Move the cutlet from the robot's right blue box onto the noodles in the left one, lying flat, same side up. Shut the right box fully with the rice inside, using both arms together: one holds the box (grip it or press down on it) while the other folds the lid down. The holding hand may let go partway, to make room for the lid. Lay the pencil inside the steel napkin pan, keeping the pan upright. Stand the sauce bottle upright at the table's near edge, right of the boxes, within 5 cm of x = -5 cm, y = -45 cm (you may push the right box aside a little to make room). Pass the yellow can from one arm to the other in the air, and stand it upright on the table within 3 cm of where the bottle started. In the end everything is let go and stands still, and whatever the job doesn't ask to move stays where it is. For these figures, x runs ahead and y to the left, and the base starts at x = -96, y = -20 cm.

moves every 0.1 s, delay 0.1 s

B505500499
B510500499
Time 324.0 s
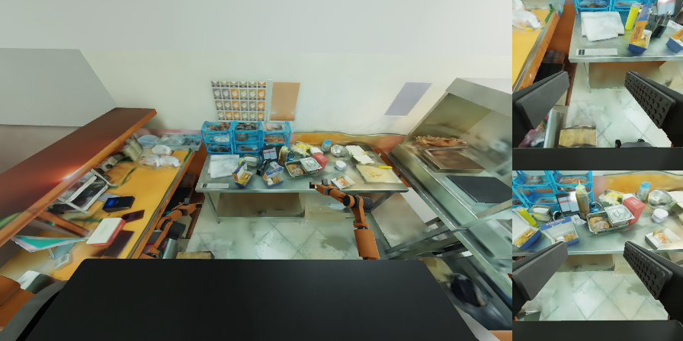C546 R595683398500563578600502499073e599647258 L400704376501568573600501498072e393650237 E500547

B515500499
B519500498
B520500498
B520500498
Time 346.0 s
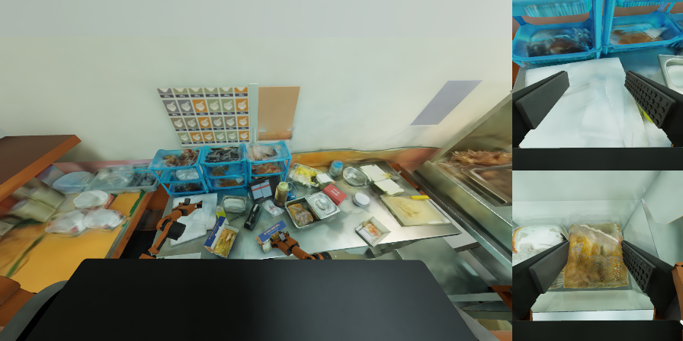C547 R527737332464573558585500553063e596651221 L401705373500568573600501499072e394651235 E500547

R501472498
R501470498
R509476485
R517479474
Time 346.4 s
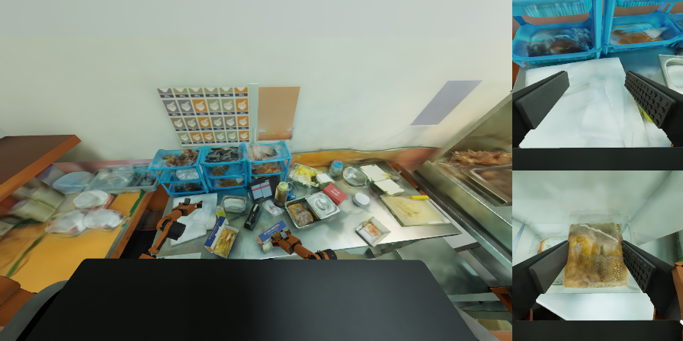C547 R528725330463573558584499554063e597650215 L401705373500568573600501499072e394651235 E500547

R507487459499495500490
R492491451498490501490
R471498452498487501490
R456503456498486501490
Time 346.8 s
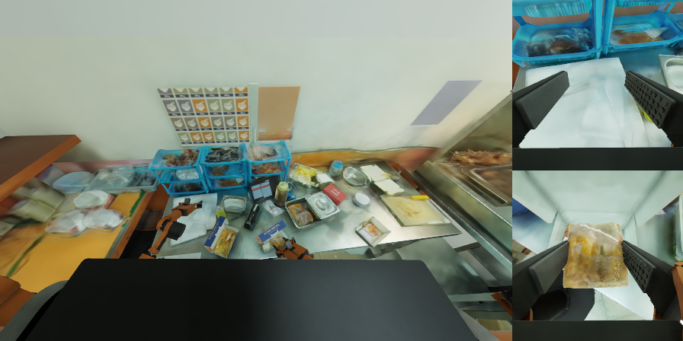C547 R529720313458574553579501561063e604646206 L401705373501568573600501499072e394651235 E500547

R447503463498486501490
R443503469499487501490
R438502482499487502490
R437501493499487502490
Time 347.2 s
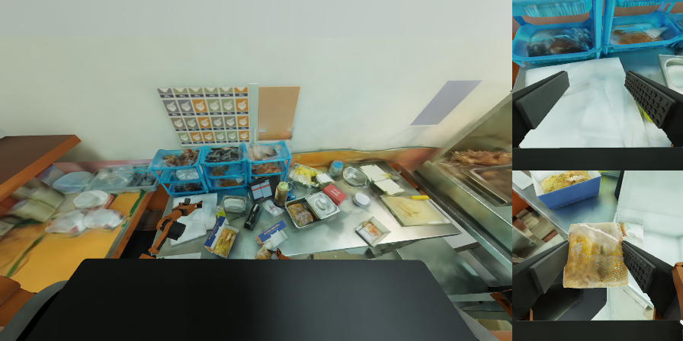C547 R506721298447574541565504576063e600647207 L401705373501568573600501499072e394651235 E500547

R435498509500488501490
R436497518501488501490
R440496529502489501490
R443496536502490500490
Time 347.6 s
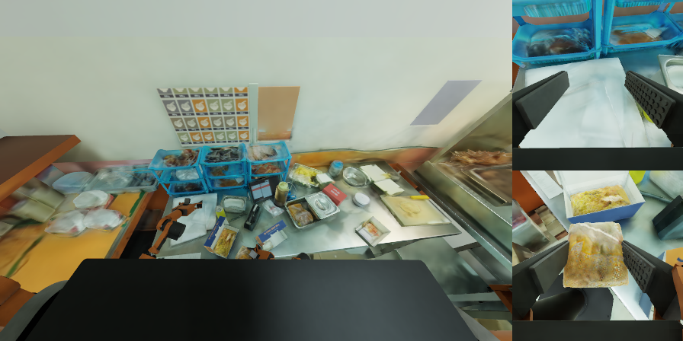C547 R480722302440574531550505587063e587651224 L401705373501568573600501499072e394651235 E500547

R449497538502491500490
R456501535502492500490
R464501528502493500490
R471501521502494500490
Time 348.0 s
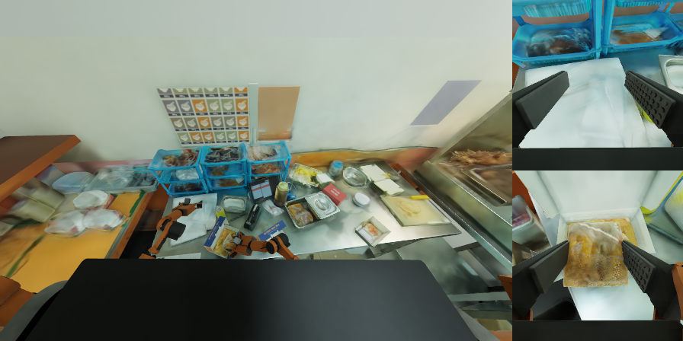C547 R459722316436573524538502593063e572650246 L401705373501568573600501499072e394651235 E500547

R480502515501496500490
R485502511500497500490
R492501507e496496515
R497500502e501499507
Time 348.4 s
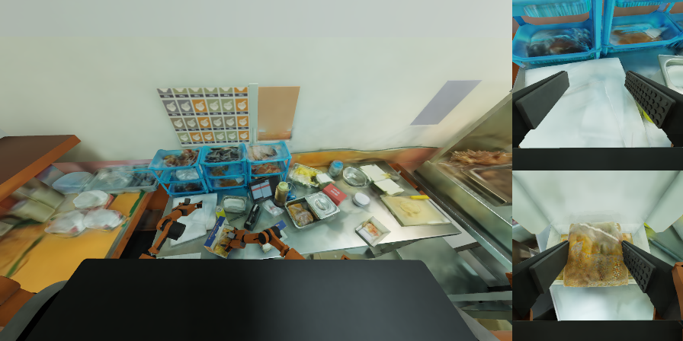C547 R452723321435574521532501595063e566647256 L401705373501568573600501499072e394651235 E500547

hold
hold
hold
R500502501
R500504502501501500490
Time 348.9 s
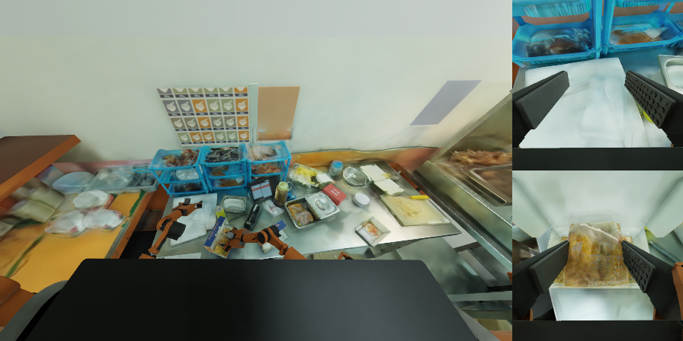C547 R451723321435573521532501595063e565647258 L401705373501568573600501499072e394651235 E500547

R500505502
R500505502
R499502501
R499503500
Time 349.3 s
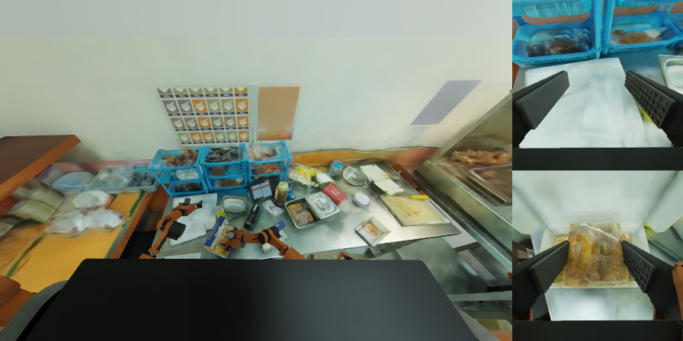C547 R452725322436573522533501594063e565647258 L401705373501568573600501499072e394651235 E500547

R500504501
R500505501e504500506
R500505501e504500507
R500504501
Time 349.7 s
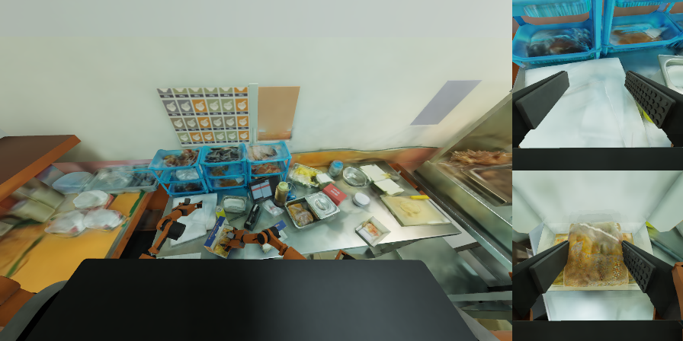C547 R451726322435573522533500595063e565646259 L401705373501568573600501499072e394651235 E500547

R500503500
R500504500
R500505500
R500500500
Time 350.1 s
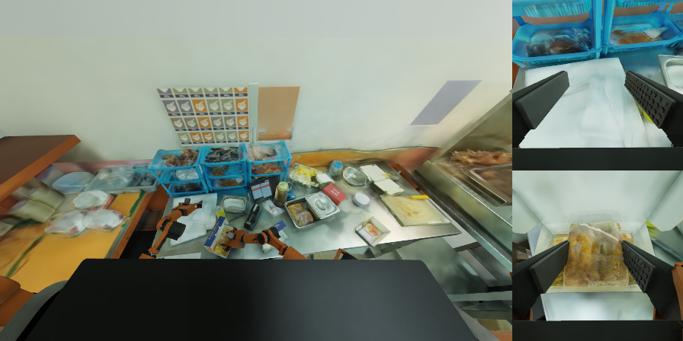C547 R451727322435573522533501594063e565646260 L401705373501568573600501499072e394651235 E500547

R500500500
hold
hold
hold
R500501500500500500514 L511498497499503500460
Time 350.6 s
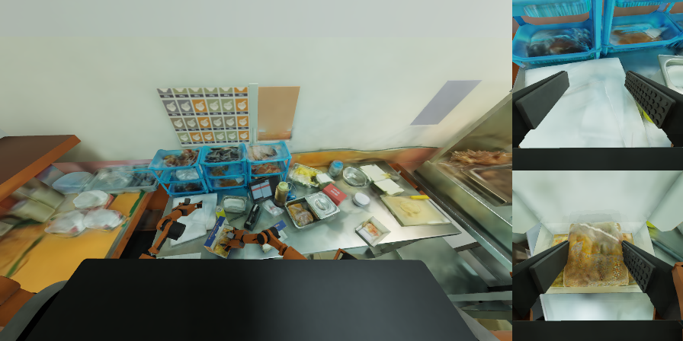C547 R451727322435573522533501594063e565646260 L401705373501568573600501499072e394651235 E500547

R500501500500500500510 L523495494498506501460
R500501500500500500510 L538492490498509501460
R500500500500500500506 L549490487497511501460
R503490499 L553491485496513501476
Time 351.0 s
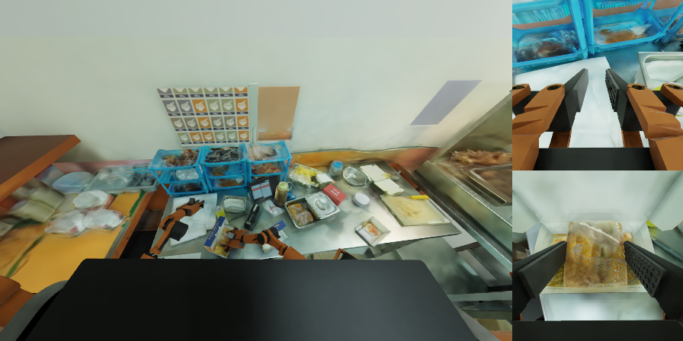C547 R451727322435573522533501594070e566646260 L412702370507570571599502489017e394651235 E500547

R506480498 L553491486496513501491
R516476495 L553491486497513501500
R525476492 L554491486497513501500
R533477484502503501500e539512477 L554494486496513501500
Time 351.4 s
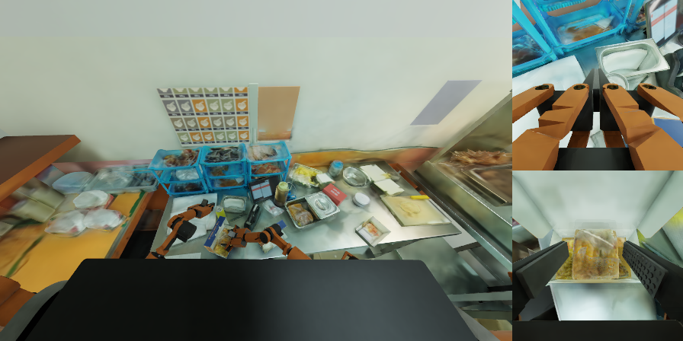C547 R455718321435572522532500595071e572648256 L435699364519574565595503469000e396652238 E500547

R538477477504505502500e543512462 L554494487497513501500
R545484467507507503500 L554495486497513501500
R549492460507510504500 L553496486497513501500
R553498460507510506500 L554497485497514501500
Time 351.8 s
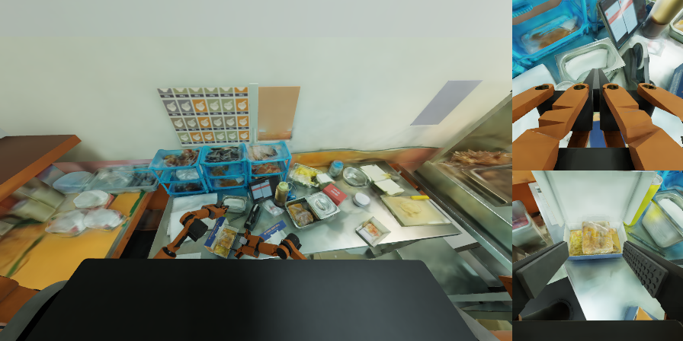C547 R471709311434567534541494591071e590652239 L458696358529577556587502451000e400652244 E500547

R557506464506509507500 L553498485497514501500
R561513478505509508500 L553501483497514501500
R562518490505509510500 L553502482498514501500
R560519509505508511500 L549506479499514500500
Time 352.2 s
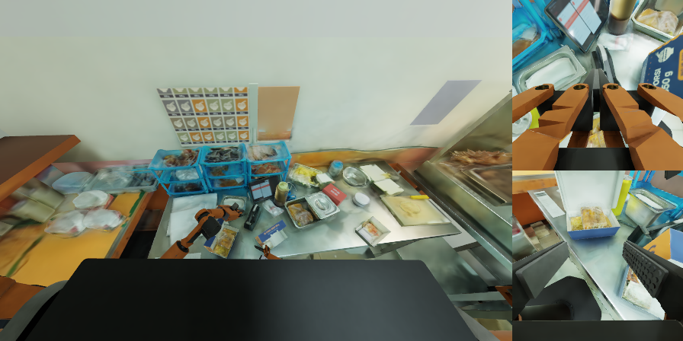C547 R494710299432555549554492584071e613648218 L481696351539580545575501434000e406651251 E500547

R559519521504507510500 L547509476500514499500e503499510
R553520526504506509500 L538512476501512498500e498500504
R545517531504505509500 L528514479501509498500
R532513527504504507500 L521514482501507498500
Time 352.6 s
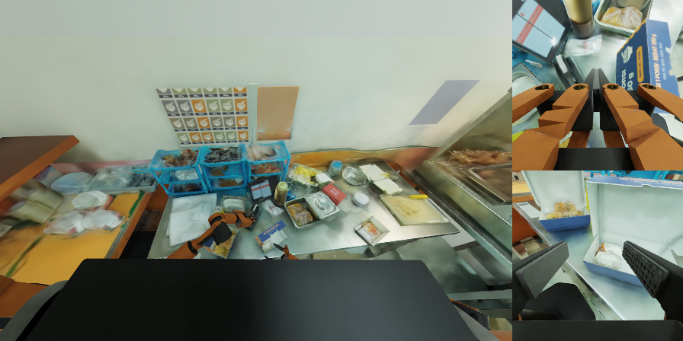C547 R518719308431541559564497577071e633643229 L500700341548579537561500421000e408651254 E500547

R522511524504503506500e497502513 L516513485502506497500
R513509517503502505500e492504504 L512510488502504498500
R510508512503501503500 L509508490501503499500
R505503507 L505504495
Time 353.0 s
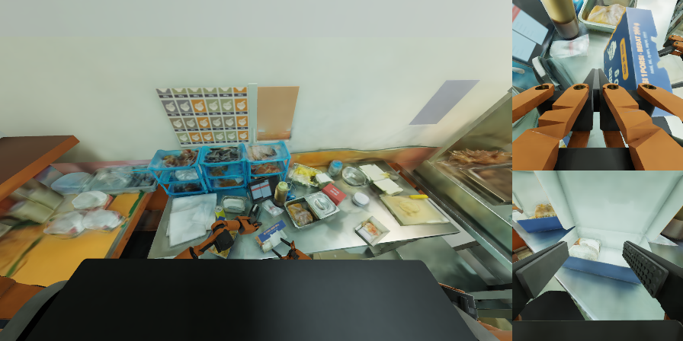C547 R527723317430532564568499574071e634643236 L506705335553577535555501416000e408651252 E500547

R501501502 L501502499
hold
hold
hold
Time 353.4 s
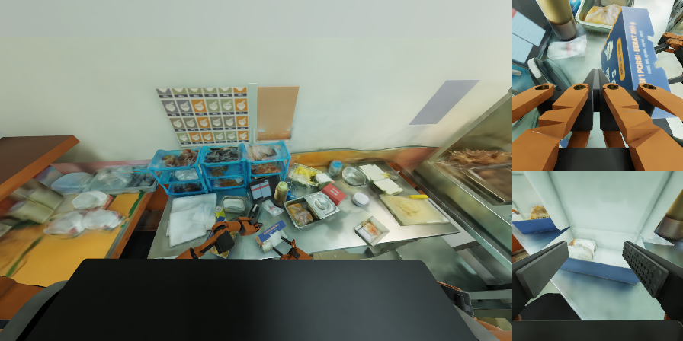C547 R528724318430531565568500573071e633643237 L506705335554577535554501416000e408651251 E500547

hold
R500502499
R500505499
R499507500
R499505500e494504492
R499505499e493504490
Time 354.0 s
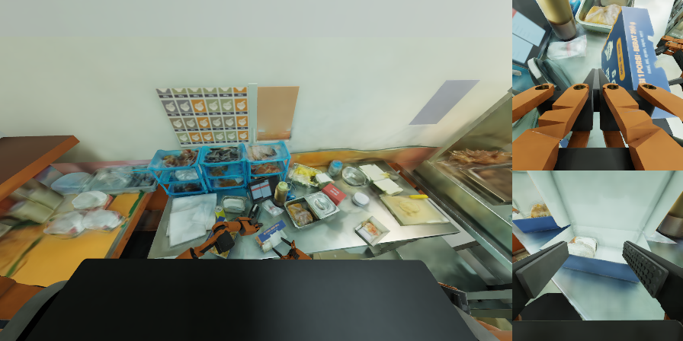C547 R528725318430531565568500573071e632644237 L506705335554577535554501416000e408651251 E500547

R501508499
R500508499
R500505500
R500504500499499500500
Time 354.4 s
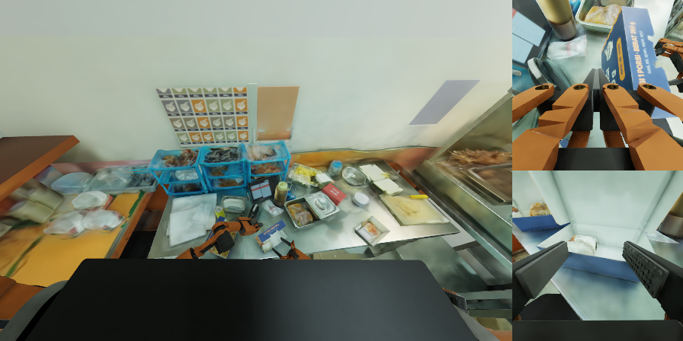C547 R527727318430529565568499573071e629645235 L506705335554577535554501416000e408651251 E500547

R500506499e493503491
R500507499e490505487
R501505499
R500502499
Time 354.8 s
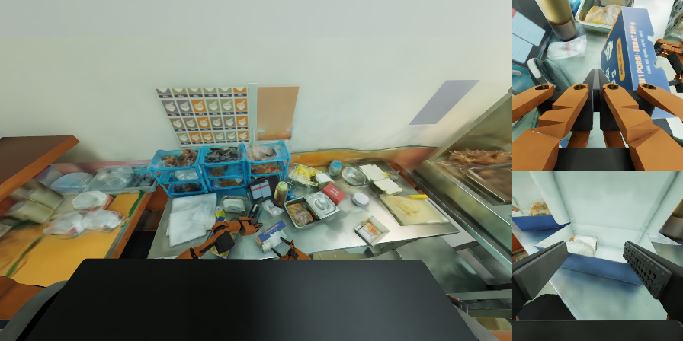C547 R527727319429529564567498574073e627646234 L507705335554577535554501416000e408651251 E500547

R501501499
R501501499
R500502499
R500502499
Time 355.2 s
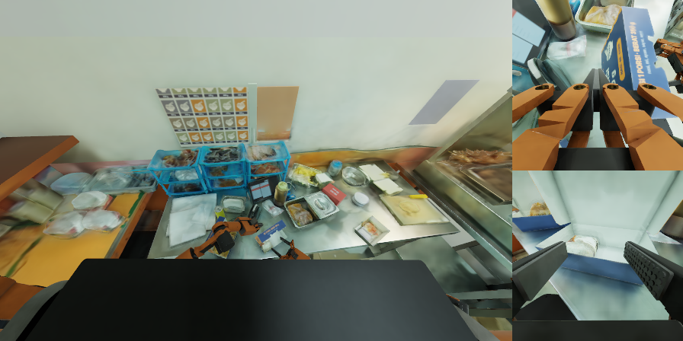C547 R527727319429529564567499574073e627646233 L507705335554577535554501416000e408651251 E500547

hold
R501502499
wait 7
L503503490
R501502499 L506506480499499499500
L510508476
L513507477e514503474
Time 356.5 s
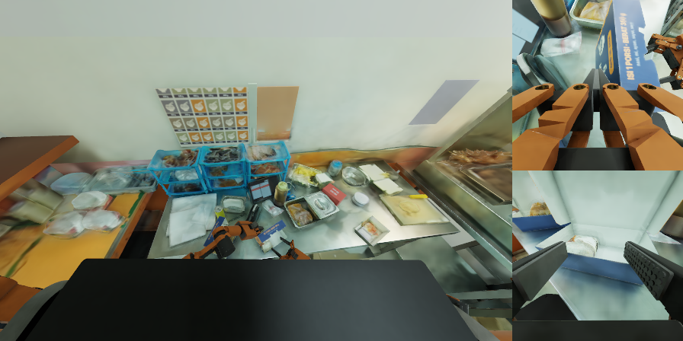C547 R527727319429529564567499574073e627646233 L508708329554577534554500416000e409652246 E500547

L513509479e515502475
L513512480
L510512484
L508511487
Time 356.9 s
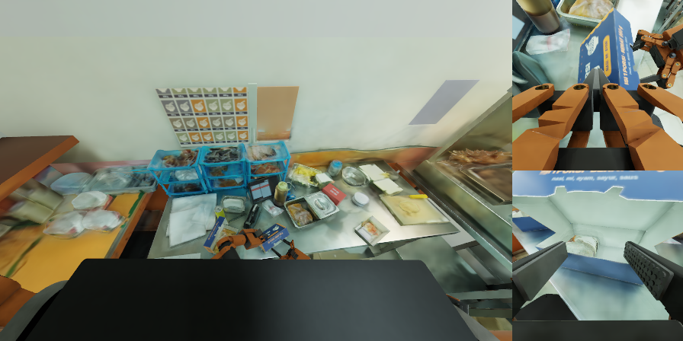C547 R527727318429529564567499574073e627646233 L513711321554577534554500416000e414653238 E500547

L504506493
L501502498
hold
hold
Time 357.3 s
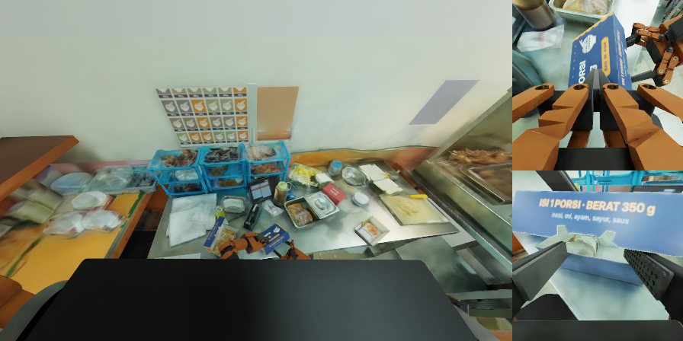C547 R527727318429529564567499574073e628645233 L515714318554577534554500416000e415653235 E500547

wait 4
R505497494
R509491489
R520490480
R527491474500502501500
